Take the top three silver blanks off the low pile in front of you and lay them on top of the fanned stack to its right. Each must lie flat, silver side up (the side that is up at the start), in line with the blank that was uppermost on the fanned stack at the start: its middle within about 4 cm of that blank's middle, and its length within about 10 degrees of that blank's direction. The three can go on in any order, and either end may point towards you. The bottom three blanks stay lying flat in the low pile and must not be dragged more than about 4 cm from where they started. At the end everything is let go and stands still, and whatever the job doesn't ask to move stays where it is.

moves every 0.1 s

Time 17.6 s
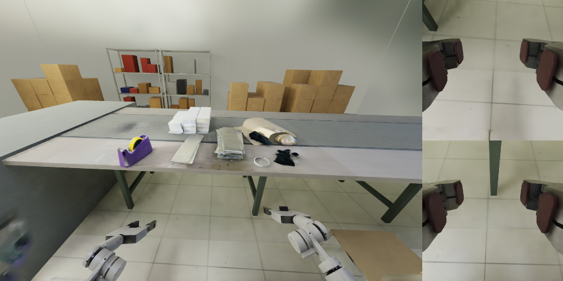C526 R612713411503568573600502494101e616654249 L398733398501568573600499500102e390657233 E500526

R500497493502500500500 L500494493503500500500 B500500499
R498497484503499500500 L502490484506500500500
R497495470506499500500e519501456 L502482469510500500500
R496491460509499499500e522498438 L503475458514500500500
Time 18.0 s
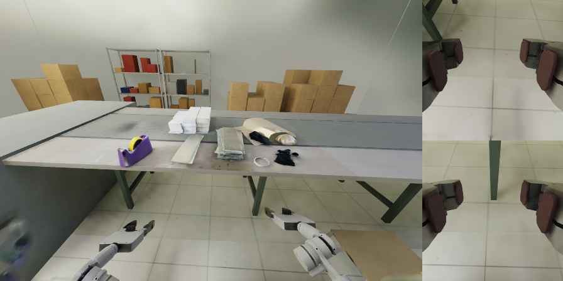C526 R612709404503561579600502495101e619655235 L398724391502557582600500498102e395656218 E500526

R496488450511498498500 L503469454517500500500
R496487443512498499500 L502469450517499500500
R495486442513498500500 L501470456515499500500
R496487442513499500500 L501472462514499500500
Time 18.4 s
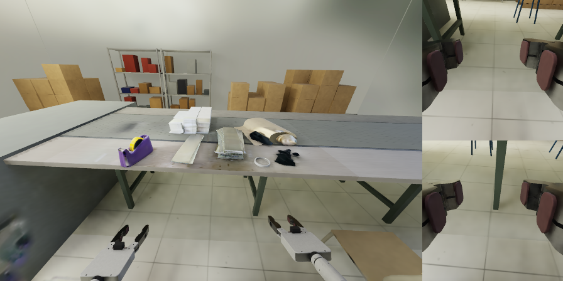C526 R608699382500542591600499501101e612650201 L399707373501532595600501498102e413646192 E500526

R497487447513500500500 L501467474514499499500
R498486452512501501500 L501466480512499499500
R499480459513502502500 L502460484512500499500
R499474464514502502500 L502455486513500499500
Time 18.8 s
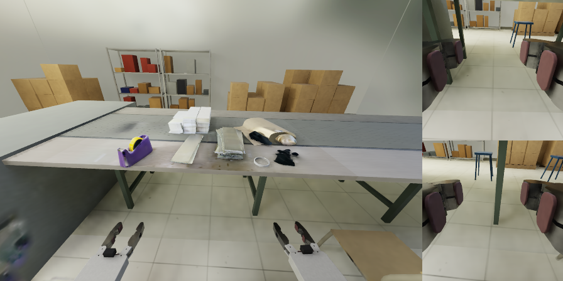C526 R606686364499520598600499501101e585639182 L399688366501511599600501499102e422640186 E500526

R498468466515502501500 L502454488513500500500e510492493
R498462468516501501500e471482490 L502456489513500499500
R498465472515501501500e489488490 L502462491511500499500
R498467475513501501500 L502466493509500499500
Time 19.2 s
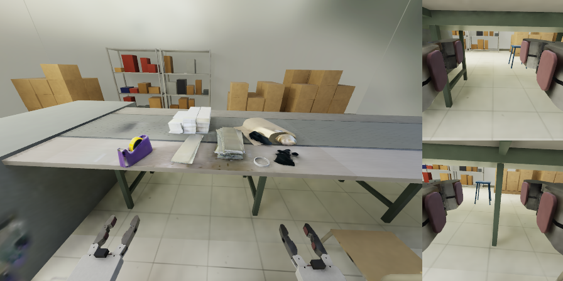C526 R605669352499495600600499500101e574633178 L399668361501492600600501499102e424638183 E500526

R498475482510501501500 L502476495506500499500e490498492
R499486489506501500500 L502486497503500500500e487506488
R499497495503501500500e499503498 L504496499e494503495
R501502499 L503502500
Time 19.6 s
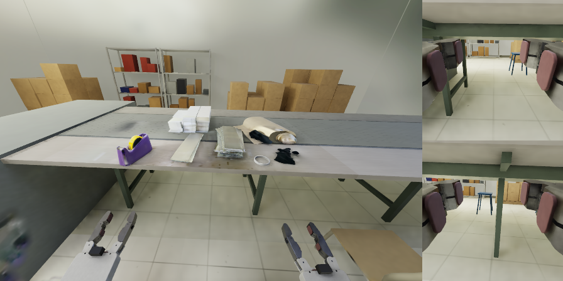C527 R603660352497487599600499503101e575632180 L398659362500487599600502500102e423637183 E500526

R502502500 L502503501
R501502500 L502503501
R500503500 L502503500
R500502500 L502503500
L501502501
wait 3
R500493500500500500500e500493500 L500493500e502493500
R500486500e500486500 L500486500e502486500
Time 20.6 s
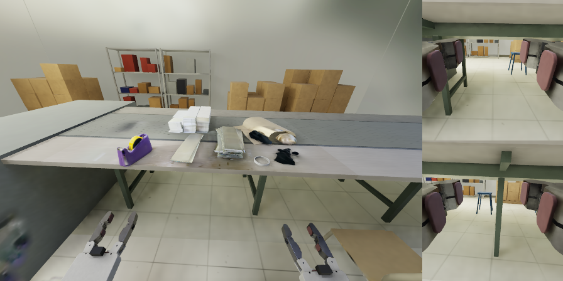C526 R604660347498487599600500502101e574630176 L399659360501487599600501499102e422636180 E500526

R500483500e500483500 L500483500e501482500
R500483500e500483500 L500483500e500482500
R500483500e500482500 L500483500e500482500
R500483500e500482500 L500482500e500482500
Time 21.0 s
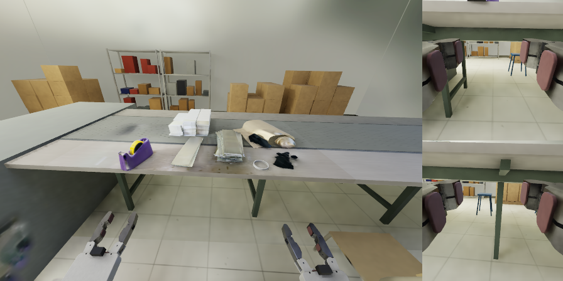C526 R603660351498487599600500502101e575631179 L399659363501487599600501500102e423636183 E500526

R500483500e500483500 L499482500e500483500
R500483500e500483500 L500483500e500483500
R500482500e500482500 L500483500e500483500
R500482500e500482500 L500483500e500482500
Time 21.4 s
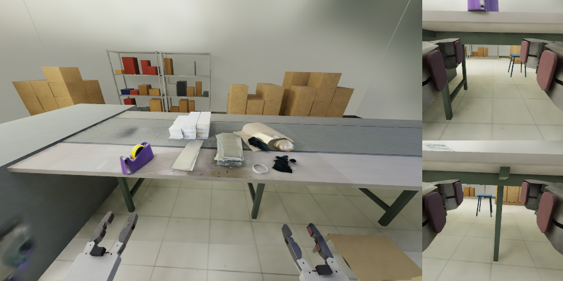C527 R600662351498487599600500502101e571632180 L395661363501487599600501499102e419638184 E500526

R500483500e500482500 L500483500e500483500
R500483500e500483500 L500482500e500483500
R500483500e500482500 L500483500e500483500
R500482500e500482500 L500484500e500483500
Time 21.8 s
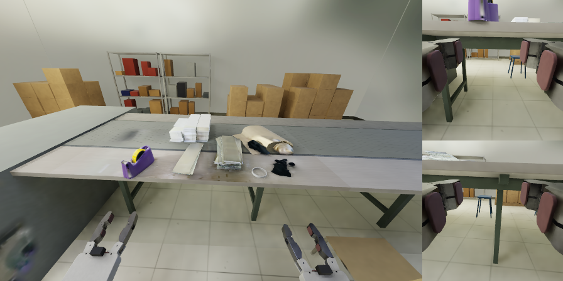C527 R603660351498487599600500502101e573630179 L399658363501487599600501499102e421635184 E500526

R500482500e500482500 L500482500e500483500
R500483500e500483500 L500482500e500482500
R500483500e500482500 L500483500e500483500
R500482500e500482500 L500483500e500483500
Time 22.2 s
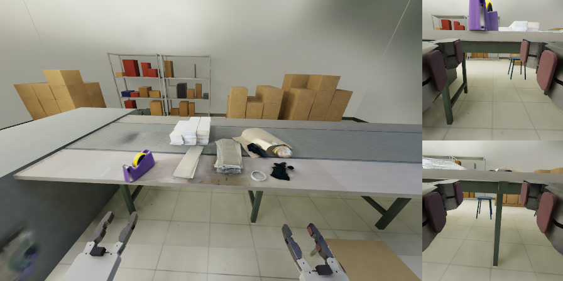C526 R603657352498487599600500502101e574628180 L399656364501487599600501499102e422633184 E500526

R500483500e500482500 L500483500e500483500
R500483500e500483500 L500482500e500483500
R500483500e500482500 L500482500e500483500
R500483500e500482500 L500484500e500483500
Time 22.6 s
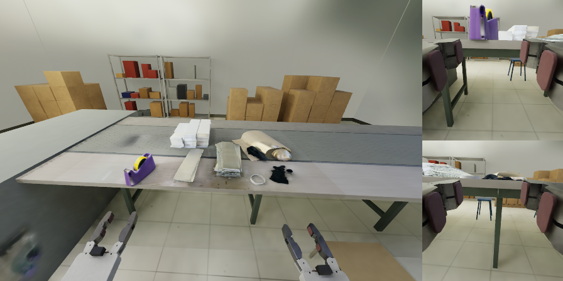C527 R602661352497487599600500503101e573631180 L397659363500487599600501500102e421636183 E500526

R500482500e500482500 L500483500e500483500
R500482500e500482500 L500482500e500483500
R500483500e500482500 L500482500e500483500
R500483500e500482500 L500483501e500483500
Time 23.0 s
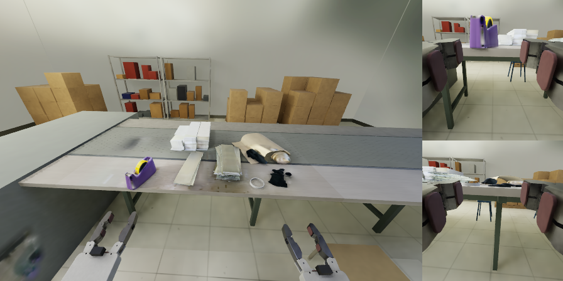C526 R605662350497487599600499503101e577632178 L400661361500487599600501500102e425638182 E500526

R500482500e500482500 L500483501e500483500
R500482500e500482500 L500483500e500482500
R500482500e500483500 L500483500e500482500
R500483500e500483500 L500482500e501483500
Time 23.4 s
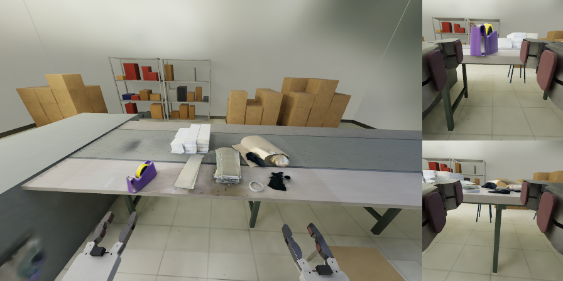C527 R605665354498487599600499502101e576635182 L400663366501487599600501499102e424640186 E500526

R500483500e500483500 L500482500e501483500
R500482500e500482500 L499483500e500482500
R500482500e500482500 L500482500e500482500
R500483500e500483500 L500483500e500482499
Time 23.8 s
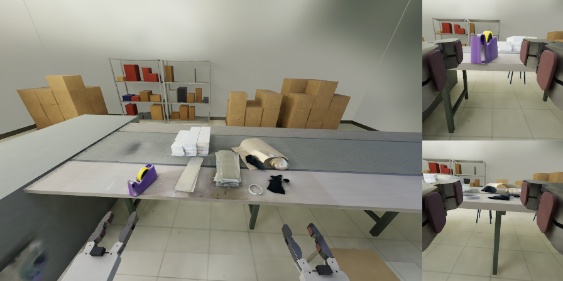C526 R603660350497487599600499503101e576630179 L399658361500487599600501500102e424635182 E500526

R500483500e500483500 L500483500e500483500
R499482500e500482500 L500483500e500483500
R500482500e500482500 L500483500e500482500
R500482500e500483500 L500482500e500482500
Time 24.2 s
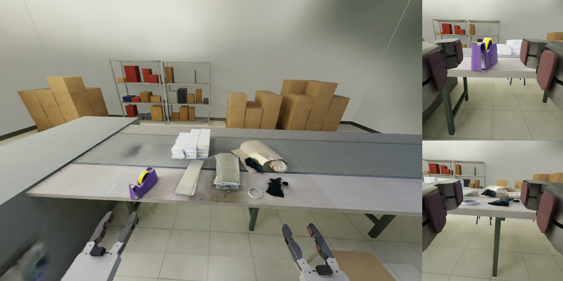C526 R602659354496487599600499504101e576629182 L397658363499487599600501501102e424635184 E500526

R500483500e500483500 L500483500e500483500
R500483500e500483500 L500483500e500483500
R500483500e500482500 L500482500e500482500
R500483500e500482500 L500483500e500482500
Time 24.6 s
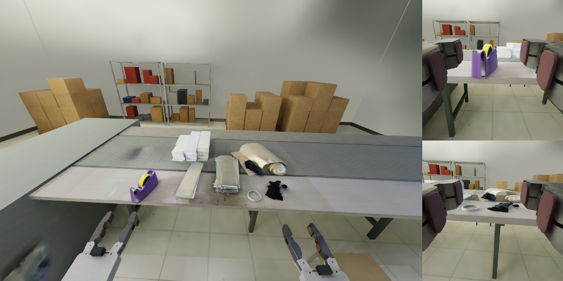C527 R603662351498487599600500502101e573632180 L398661363501487599600501499102e422638184 E500526

R500482500e500482500 L500483500e500483500
R500482500e500483500 L500482500e500483500
R500483500e500483500 L500483500e500483500
R500483500e500483500 L499483500e500483500
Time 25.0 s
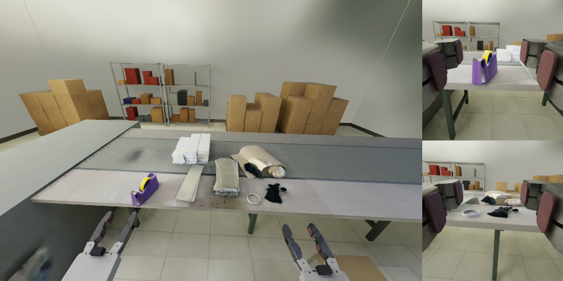C525 R604658351499487599600500501101e572628180 L399656365502487599600501498102e421633186 E500526

R500483500e500482500 L499482500e500483500
R500485500e500486500 L500486500e500486500
R500492500e500493500 L500493501e500493500
Re500497501 Le499497501
